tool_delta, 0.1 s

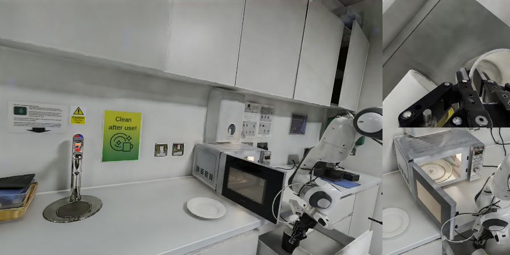R 577 597 886, -38 92 13, 33 1 94, 15. Camera 474, 1 9 100, 99 -11 0

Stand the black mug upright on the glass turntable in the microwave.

R501498500499500499486
